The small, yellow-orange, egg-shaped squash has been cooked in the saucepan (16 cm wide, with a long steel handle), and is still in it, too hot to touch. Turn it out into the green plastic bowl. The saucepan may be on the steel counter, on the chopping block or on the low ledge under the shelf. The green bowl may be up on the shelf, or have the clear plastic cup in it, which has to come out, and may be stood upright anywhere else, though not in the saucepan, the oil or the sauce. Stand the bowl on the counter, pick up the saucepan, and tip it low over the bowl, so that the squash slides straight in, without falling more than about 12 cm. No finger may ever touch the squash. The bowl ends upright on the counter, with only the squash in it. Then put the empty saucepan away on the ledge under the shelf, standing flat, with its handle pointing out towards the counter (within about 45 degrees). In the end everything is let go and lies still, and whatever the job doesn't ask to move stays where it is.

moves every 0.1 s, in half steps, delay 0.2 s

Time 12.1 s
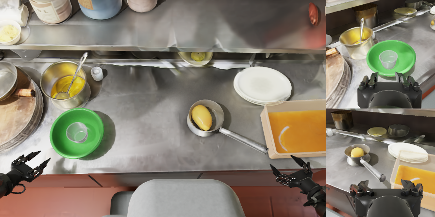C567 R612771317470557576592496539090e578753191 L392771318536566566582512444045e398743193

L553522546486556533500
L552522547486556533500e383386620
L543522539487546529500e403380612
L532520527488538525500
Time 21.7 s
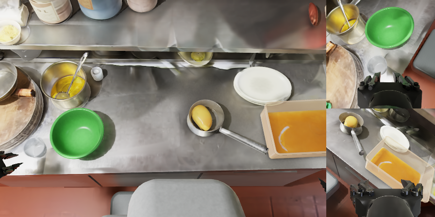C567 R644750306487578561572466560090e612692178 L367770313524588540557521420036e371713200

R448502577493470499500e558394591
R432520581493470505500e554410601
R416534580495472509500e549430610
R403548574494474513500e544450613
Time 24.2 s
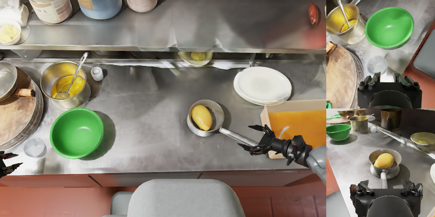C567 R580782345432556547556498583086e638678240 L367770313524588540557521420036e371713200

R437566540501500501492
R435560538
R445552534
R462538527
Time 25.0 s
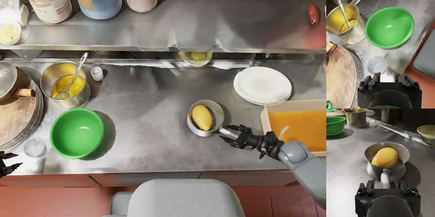C567 R565800355432556547556498583056e636702246 L367770313524588540557521420036e371713200

R503504500
R503504500
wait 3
R501502499499500499460
R501502499499500499460
R499500499500500500460
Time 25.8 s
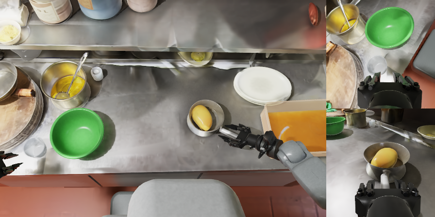C567 R565800356432556547556498583051e636703247 L367770313524588540557521420036e371713200

R499498499500500500474
R500498500500500500480
R500498500500500500480
R500498500500500500480
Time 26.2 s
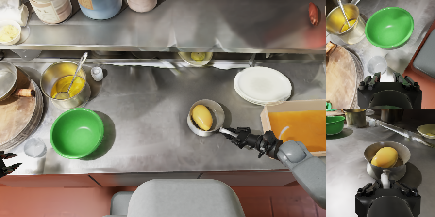C567 R565801356432556547556498583021e636702247 L367770313524588540557521420036e371713200

R500476500
R500454500
R496420504
R493394510504498504490
R478384515507496504490
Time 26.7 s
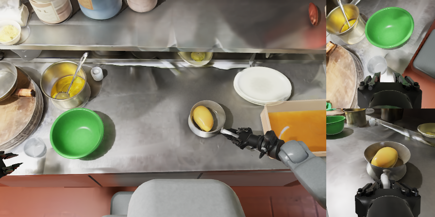C567 R565796354433558546556500583021e637698245 L367770313524588540557521420036e371713200

R465390517508494500490
R426414519508488500490
R399434525510486501490
R378454524511484502490
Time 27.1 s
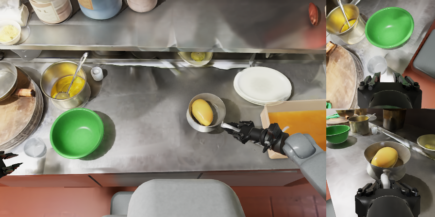C567 R559779355432558544553498585021e637693244 L367770313524588540557521420036e371713200

R369460525511482502490
R368462526511482502490
R367460528513482504490
R365460526513482504490
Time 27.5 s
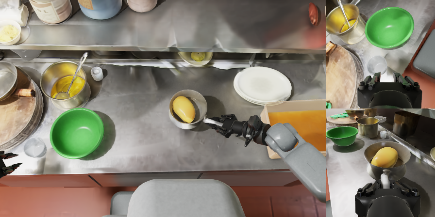C567 R541776358429559540545494589021e636701249 L367770313524588540557521420036e371713200

R367462522510482504490
R365462521510480504490
R367462522510480504490
R368464523510482504490
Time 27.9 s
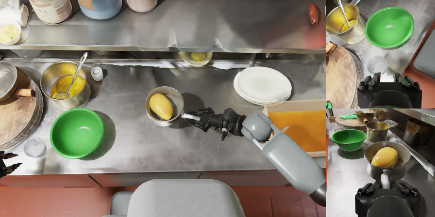C567 R515772361426558534533488594021e628717263 L367770313524588540557521420036e371713200

R369466522510482501490
R369466519510482501490
R368464520509482502490
R369464519509482502490e426508590
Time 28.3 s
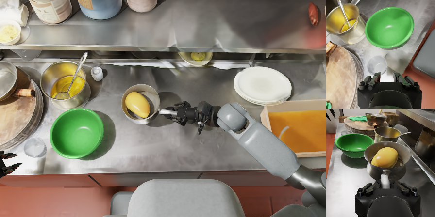C567 R495771365424558529524484596021e618725276 L367770313524588540557521420036e371713200

R371464520510482501490e424498590
R374464520510482501490
R372466519510482501490
R371468517510482501490
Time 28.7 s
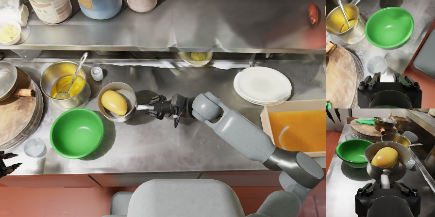C567 R470767368422558522511479597021e602728294 L367770313524588540557521420036e371713200

R369466516508482500490e405476578
R387466514507484501490e417470565
R406468512507486501490
R447476508504492501490
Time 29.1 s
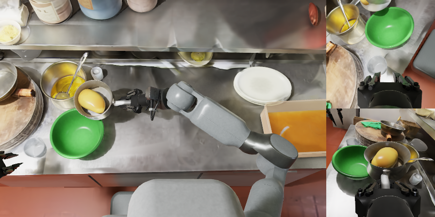C567 R448765371421559516500475597021e587726306 L367770313524588540557521420036e371713200

R473480503
R490482502
R493484502
R493484502
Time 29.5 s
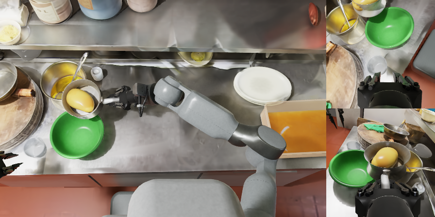C567 R442764372421559514497474597021e580724310 L367770313524588540557521420036e371713200

R493486502
R496490502
R497494500
hold
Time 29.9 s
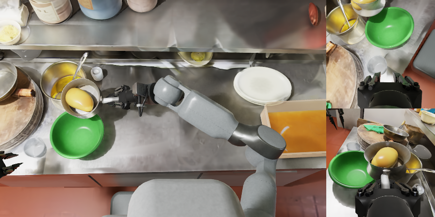C567 R441763372420559514497473596021e580724310 L367770313524588540557521420036e371713200

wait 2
R497494500515498498490
R496490499531498493490
R495488493547496486490
R495488490556494483490
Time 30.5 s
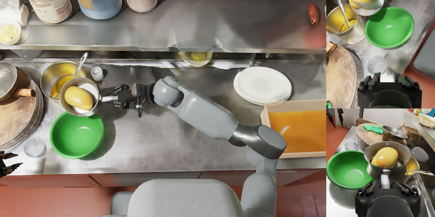C567 R441761373421558520496463593021e581723310 L367770313524588540557521420036e371713200

R492490485560492484490
R492496482562492486490
R493504475560490484490e514482502
R493506475559488486490e510482504
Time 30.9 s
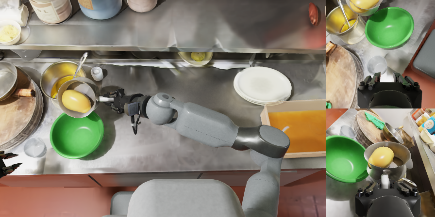C567 R439757372425554539489432573021e583721311 L367770313524588540557521420036e371713200

R492508476560486487490
R493510478560486487490
R493516475559484486490
R492514476560484487490
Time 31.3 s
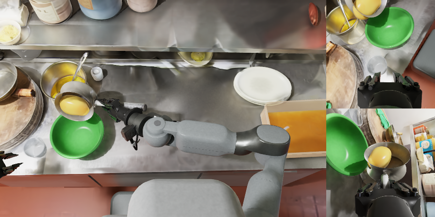C567 R436757366425538554476408531021e584718311 L367770313524588540557521420036e371713200

R491514481556484489490
R491518483552484490490e495520493
R495518487548486492490e499530486
R499520489539488495490
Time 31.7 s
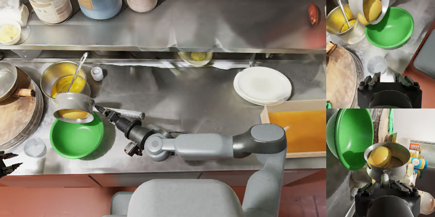C567 R433759361420520556468406488021e583718312 L367770313524588540557521420036e371713200

R501520487535490497490
R499512489534490498490
R501510487530490500490e503536479
R502508489530492500490e509542473
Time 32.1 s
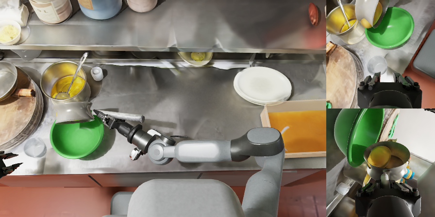C567 R433761358415508553468413461021e583723310 L367770313524588540557521420036e371713200

R507508493528494501490
R508510494528494501490
R504508493524494500490e502528480
R501508490520494499490e503534476
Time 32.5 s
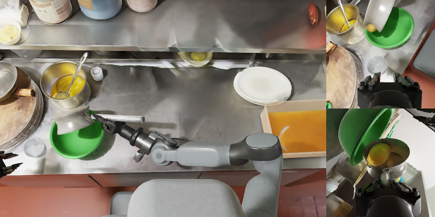C567 R432762355412498548471422444021e583727307 L367770313524588540557521420036e371713200

R504502498510498501490
R507504507
R506500505
R506498503
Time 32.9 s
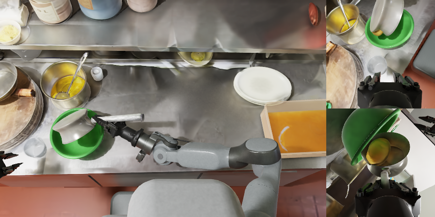C567 R432763353410494543474428436021e583731304 L367770313524588540557521420036e371713200

R504498501
R504498501
hold
hold
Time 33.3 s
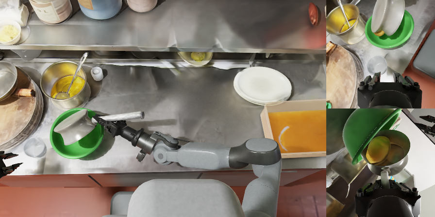C567 R432763354410494544473428436021e583731304 L367770313524588540557521420036e371713200

hold
hold
hold
R500492494527488509490
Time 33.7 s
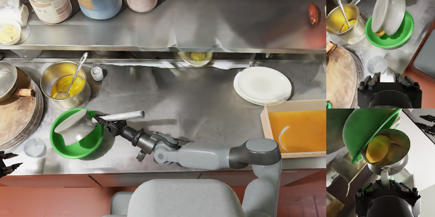C567 R433763354410493544473429435021e583732304 L367770313524588540557521420036e371713200

R499484489556474516490
R501496493567472515490
R500496500567474515490e426552487
R495500506537486510490e450542484
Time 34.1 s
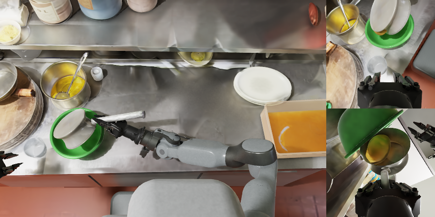C567 R433759351407476528489447416021e580734304 L367770313524588540557521420036e371713200

R497506519506500503490
R497506506
R497508500
R499506501
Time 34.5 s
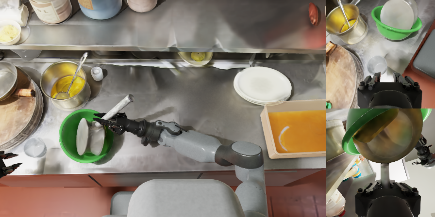C567 R433758351407465512500468405021e572739303 L367770313524588540557521420036e371713200

R499506501
R499506501
R499504501
R499504501
R499504501
R500504500
R500504500
R500504500
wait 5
R493502502
R485502505
R473502506e478522488
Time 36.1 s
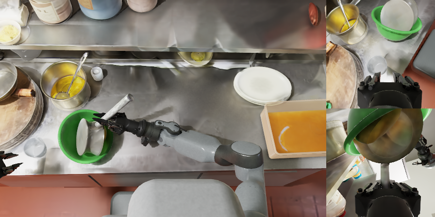C567 R433758351407466512499467405021e571740302 L367770313524588540557521420036e371713200

R468502506e472528483
R468502506
R466504504
R469506501
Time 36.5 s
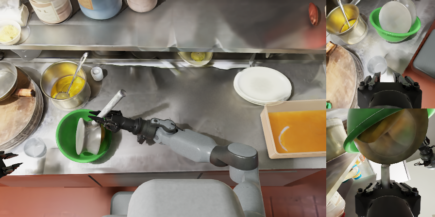C567 R428758353407466512499468405021e567742302 L367770313524588540557521420036e371713200

R473506500e474520487
R484508496e487518485
R498508496
R501508493
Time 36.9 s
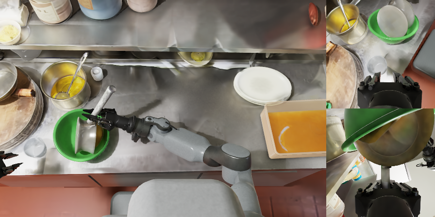C567 R423757355407466512499468405021e562744301 L367770313524588540557521420036e371713200

R501508493
R501508493
R501508493
R501508493
R501508493
R501508493
R501508493
R501508493
R501508493
R501508493
R498502496499502499490
R497494497
R490484499497510500490
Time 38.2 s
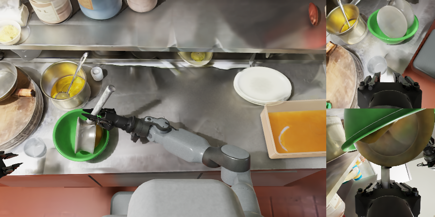C567 R422757355407466513499467405021e562745300 L367770313524588540557521420036e371713200

R482474502496516502490e509520478
R477464498496522504490e507528471
R479452502495526506490
R486436501496522507490
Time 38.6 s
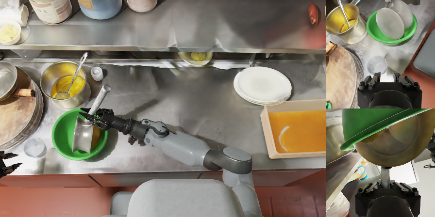C567 R419757357408469526486465408021e563747298 L367770313524588540557521420036e371713200

R494426497498516509490e508516480
R500434500499510507490e507518477
R504442504499510507490
R507458504500506506490
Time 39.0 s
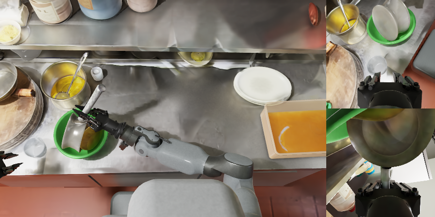C567 R416748357413469538475461411021e564750295 L367770313524588540557521420036e371713200

R504472498
R506482503
R506482503
R504482504
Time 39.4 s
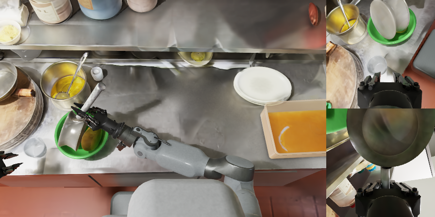C567 R416745357414469540473461412021e565751293 L367770313524588540557521420036e371713200

R504482504
R504486501
R501490499
R500494500
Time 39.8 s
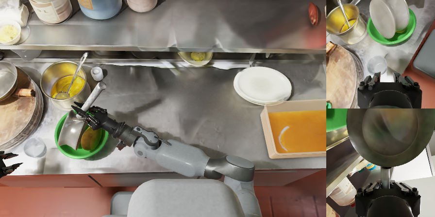C567 R416744358414468540474461412021e565751293 L367770313524588540557521420036e371713200

hold
hold
R508476500
R517456499
R551440503483500501490
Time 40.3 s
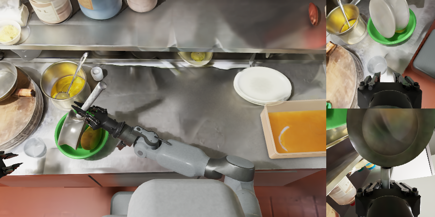C567 R417743357414467540474461412021e567750293 L367770313524588540557521420036e371713200

R578440506467498500490e590484482
R608468503448496501490e614484461
R625506508429498503490
R633530505422498502490
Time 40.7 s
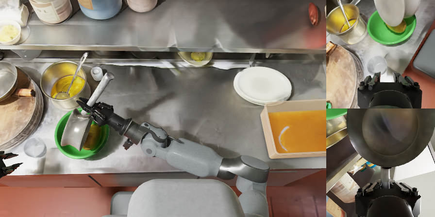C567 R429732358414477545476441423021e581747290 L367770313524588540557521420036e371713200

R633530505421498501490
R630528505422500502490
R629526504422504502490
R623530501421510504490
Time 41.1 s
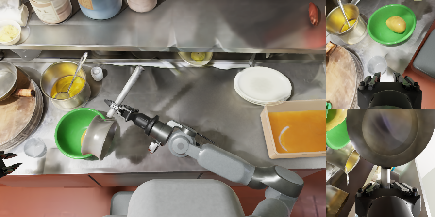C567 R451737359413500549479409463021e600742281 L367770313524588540557521420036e371713200

R620528501421514504490
R612532499421518504490e562442464
R610530500422522505490
R605528498424522504490
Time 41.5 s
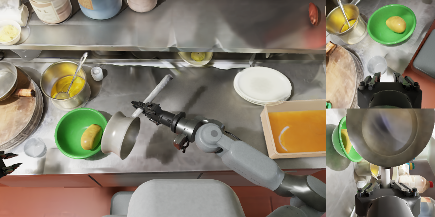C567 R474743359416526547483404523021e615732272 L367770313524588540557521420036e371713200

R605528501424524504490
R603528502426528501490
R606532505429530498490
R605534501434532492490
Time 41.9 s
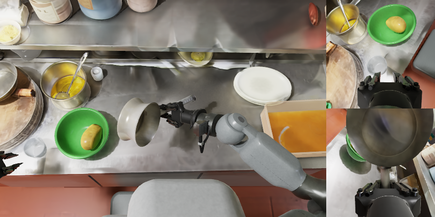C567 R493750358422549538494433574021e623723268 L367770313524588540557521420036e371713200

R605536501439534487490
R599534495443534486490
R596536495445536483490
R595538494447534478490e532300548
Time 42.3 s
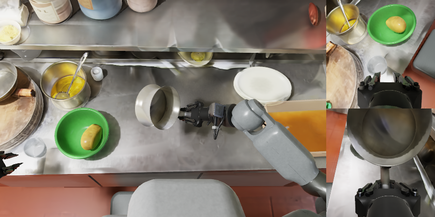C567 R516760356435572524515481597021e626714269 L367770313524588540557521420036e371713200

R614544496448536471490e513244560
R622540500446538470490e487242561
R639542502445544469490e467248560
R634532513456540471491e469292543
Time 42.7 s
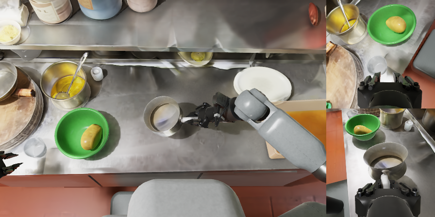C567 R522767352443581511525505597010e628694276 L367770313524588540557521420036e371713200

R626520522470536473500e474340522
R500500500500500500500
R500500500500500500500
R508510483490502496500
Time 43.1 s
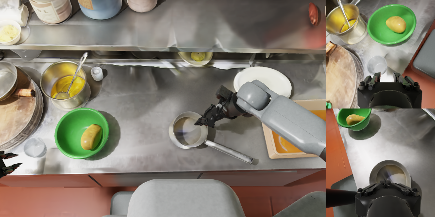C567 R530771352449586503536517592000e625675282 L367770313524588540557521420036e371713200

R522508506496506496500
R504502504
R504504501e508530494
R503504500e508530494
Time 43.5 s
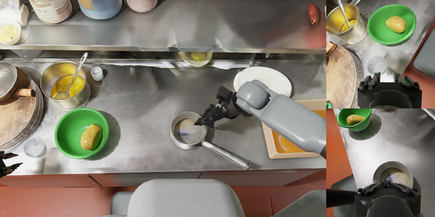C567 R530771351450587502536519591000e625672283 L367770313524588540557521420036e371713200

R501504499
R503504500
R503500503
hold
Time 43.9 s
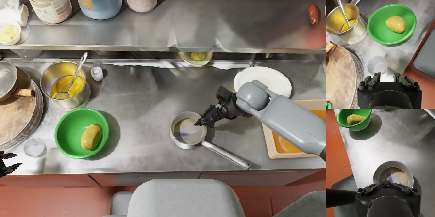C567 R530771350450587502536519591000e625675282 L367770313524588540557521420036e371713200

hold
hold
hold
hold
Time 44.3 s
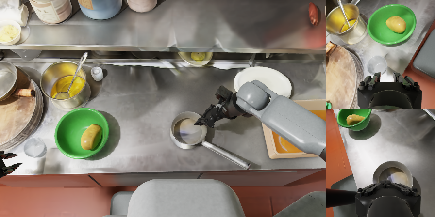C567 R531771351450587502536519591000e626676282 L367770313524588540557521420036e371713200

hold
R523508486509506508540
R545518468518512513540
R578532441524520522540
R591536426531524528528
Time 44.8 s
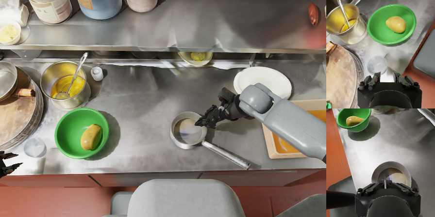C567 R535772349447584510538514591027e630679270 L367770313524588540557521420036e371713200

R605542417530530530515
R606544413528532531507
R591538429522526526500
R578538438517522520500
